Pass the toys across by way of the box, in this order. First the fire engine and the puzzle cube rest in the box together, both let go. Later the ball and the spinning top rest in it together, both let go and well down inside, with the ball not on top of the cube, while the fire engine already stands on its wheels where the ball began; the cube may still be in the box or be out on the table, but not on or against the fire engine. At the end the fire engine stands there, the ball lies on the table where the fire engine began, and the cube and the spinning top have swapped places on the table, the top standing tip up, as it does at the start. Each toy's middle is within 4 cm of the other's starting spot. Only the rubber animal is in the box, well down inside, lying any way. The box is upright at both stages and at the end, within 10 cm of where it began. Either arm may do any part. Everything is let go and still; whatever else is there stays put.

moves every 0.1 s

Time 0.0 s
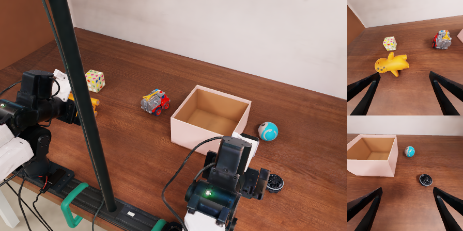C541 R537651377538553576590497457100 L424650437527550582591513462099

L511498505496501502481
L521497510493503503481
L529495514489503505489
L531483519490501504500
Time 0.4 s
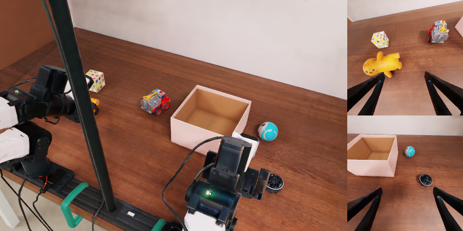C541 R537651377538553576590497457100 L431653439529562573587513453080

L529476520494500502500
L531476521494500502500
L535476522494501501500
L539476523493502501500
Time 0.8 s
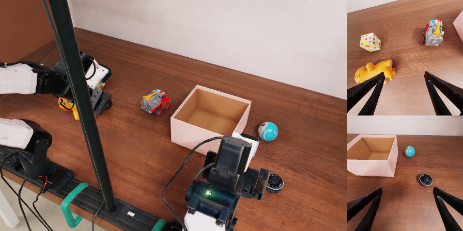C541 R537651377538553576590497457100 L441652444526574562585513448080

L540476523493502501500
L542477523492503501500
L543477522492504500500
L544479521491504500500
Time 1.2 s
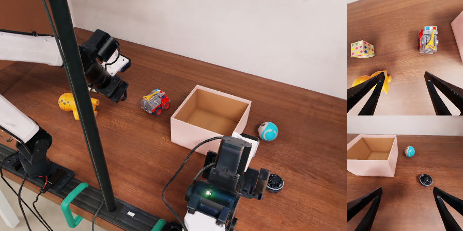C541 R537651377538553576590497457100 L452649450521583551582513444080

L547479520490505500500
L546480519490505500500
L548482519490505500500
L546484518490505499500
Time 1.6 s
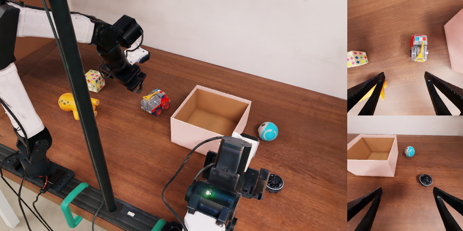C541 R537651377538553576590497457100 L464647455517591537578510438080

L544486517491505499500
L533487512494504498500
L528493510495504497500
L523498508496503498500
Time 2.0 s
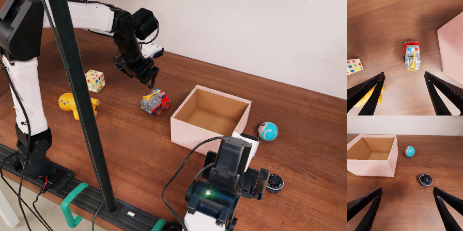C541 R537651377538553576590497457100 L472646459516595527576506435080

L522502507496503499500
L519502506496504499500
L518500506497504498500
L517498506498504498500
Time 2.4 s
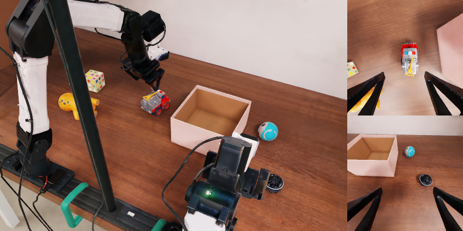C541 R537651377538553576590497457100 L475650460515597521575503434080

L516497506498503498500
L515498506498503498500
L515498506498503498500
L513497505499503498500
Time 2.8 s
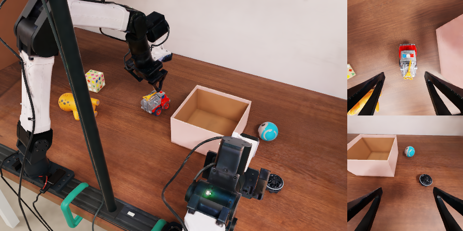C541 R537651377538553576590497457100 L477651461514597518574502433080

L511495504500502498500
L510493504501502497500
L510492504501502497500
L509493504501502497500
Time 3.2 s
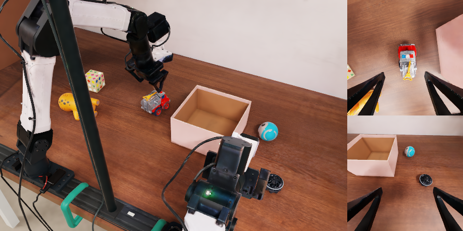C541 R537651377538553576590497457100 L478651461514598517574501433080

L509493504501502497500
L507495503
L505497502
L503499500
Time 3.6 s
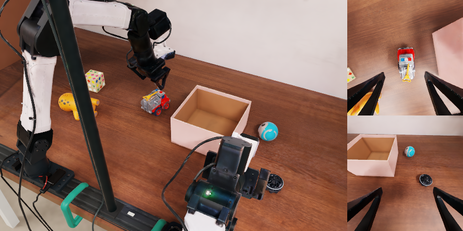C541 R537651377538553576590497457100 L479650462516597518573500432080

hold
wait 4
L500509499500501500500
L500518498500503500500
L499528497
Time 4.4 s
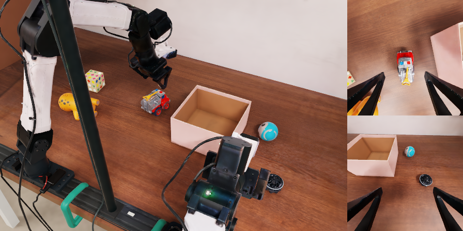C541 R537651377538553576590497457100 L481651463519596520572500430080

L494536492498502503500
L493535492497501504500
L493530493497500503500
L494525495498500503500
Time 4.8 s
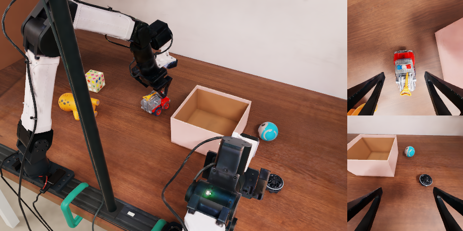C541 R537651377538553576590497457100 L481659462519596519571500430080

L494522495498500502500
L494520495
L493519495498500503500
L493519495498500503500
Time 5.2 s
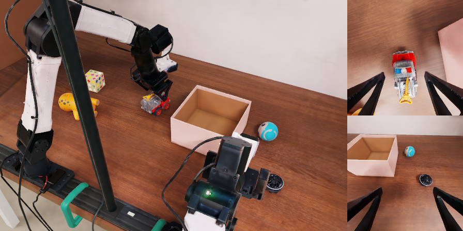C541 R537651377538553576590497457100 L482662463519596519571500429080

L493519495
L493518495
L493515495
L493512495
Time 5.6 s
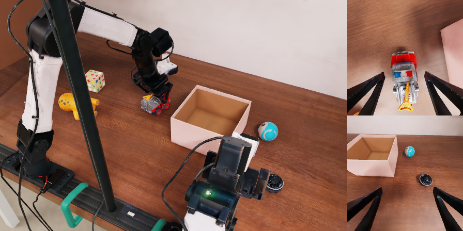C541 R537651377538553576590497457100 L482665463518597518571500429080

L493510495
L493510495
L493510495
L493510495
L494508496
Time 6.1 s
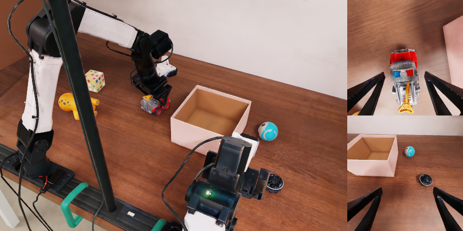C541 R537651377538553576590497457100 L481666462517597517571500429080

L496504498
L498502500
hold
hold
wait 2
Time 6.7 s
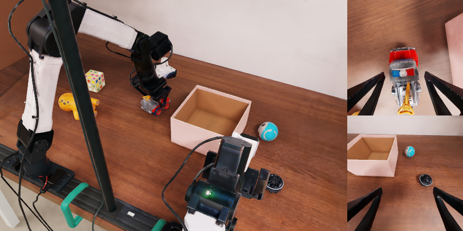C541 R537651377538553576590497457100 L480667461517597517571500429080

L499500500500500500460
L499500500500500500460
L500500500500500500460
L500499500500500500460
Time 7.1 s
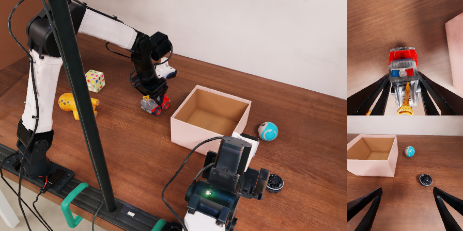C541 R537651377538553576590497457100 L480667461517597517571500429051

L500499500500500500460
L500499500500500500460
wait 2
L502487502500499500490
L504475504500497499490
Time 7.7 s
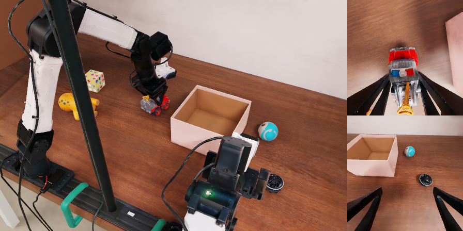C541 R537651377538553576590497457100 L479667460515598515571500429051

L508454505501495498490
L515436508504493496490
L525424503505492494490
L531419497506491494490
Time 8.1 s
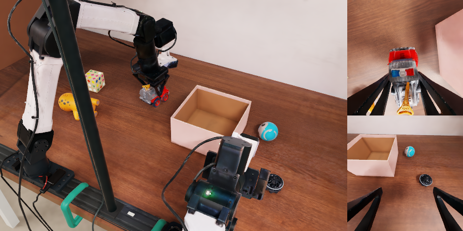C541 R537651377538553576590497457100 L481653458510599512573500432051

L541425487507490493490
L547436480507489493490
L545458477505488495490
L541475478503488497490
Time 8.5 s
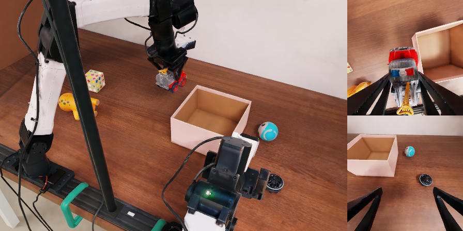C541 R537651377538553576590497457100 L496635450513598516576500435051

L536483481502488498490
L525486490503489497490
L527484489504490496490
L529483486504490496490
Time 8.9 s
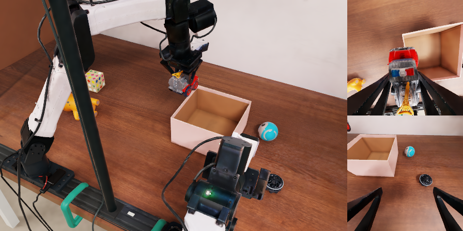C541 R537651377538553576590497457100 L505633443511598517580501440051

L536484482504490496490
L528488486503492496490
L525498486503491495490
L523505484503491495490
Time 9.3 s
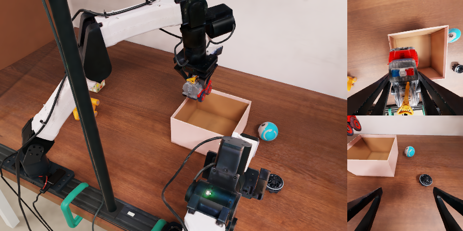C541 R537651377538553576590497457100 L514633436512598519582501443051

L525508482503490496490
L517521483502491498490
L509531489502491499490
L497536495501490501490
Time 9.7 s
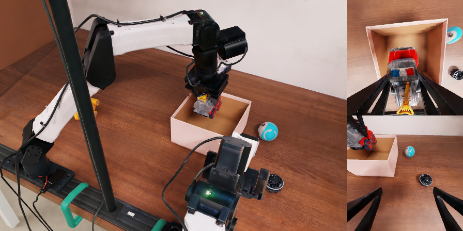C541 R537651377538553576590497457100 L520646430510598519585502448051

L492514498502492500490
L495505499503493497490
L499503498504495494490
L498507496504496495490
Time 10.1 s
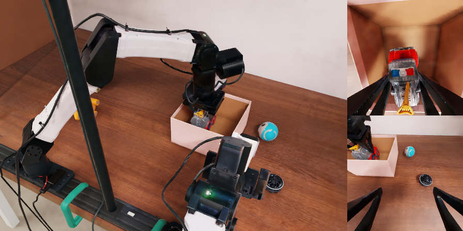C541 R537651377538553576590497457100 L518658429506598519587504451051

L496503497503496496490
L499498499503497496490
L502492502503497495490
L504490503504497494490
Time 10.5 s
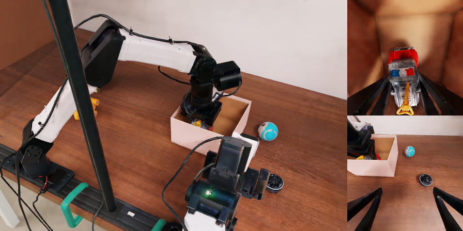C541 R537651377538553576590497457100 L517665428506598519588504452051

L503490503504498494490
L502489502503498495490
L502490502503498496490
L502493502503498497490
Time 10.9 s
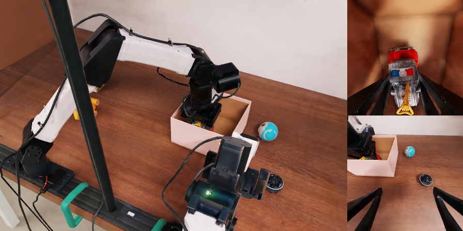C541 R537651377538553576590497457100 L517666428508598520588503452051

L502495502502498497490
L502498501502498498490
L501497501502498498490
L500497501502498498490
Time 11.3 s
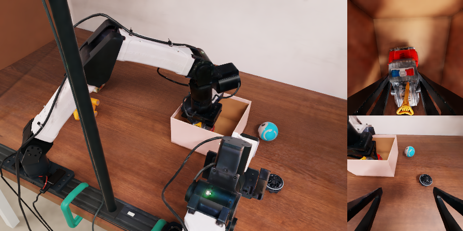C541 R537651377538553576590497457100 L518666428509597521588502452051

L500497501501498499490
L500497501
L500497501
L500497501
L500497501
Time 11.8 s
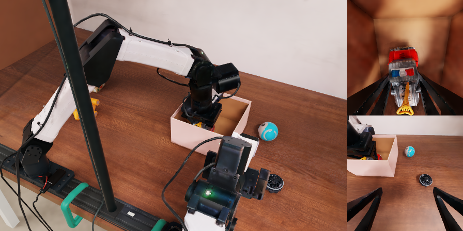C541 R537651377538553576590497457100 L518667428509597521588502453051

L500497501
L500497501
L500497501
L500497501
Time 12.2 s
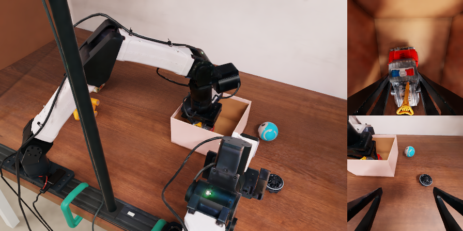C541 R537651377538553576590497457100 L518666428509597521589502454051

L500497500
L500497500
L500497500
L500497500
L500497500
L501498499
L500498500
L500498500
L500498500
L500498500
L500498500
L500498500
L500498500
L501498500
L501498500501500499519
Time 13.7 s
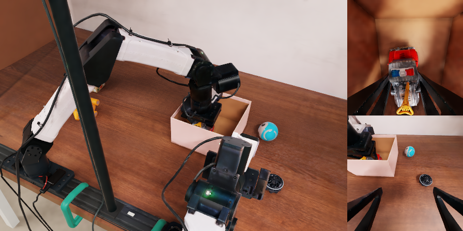C541 R537651377538553576590497457100 L518666429509597522589502454052

L501498500501500499519
L501498500500500499517
L502498500
hold
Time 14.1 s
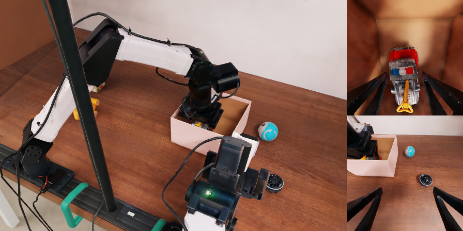C541 R537651377538553576590497457100 L517666429509597522589502454069

hold
L504488501
L507476502
L509457503
L511445503501500496500
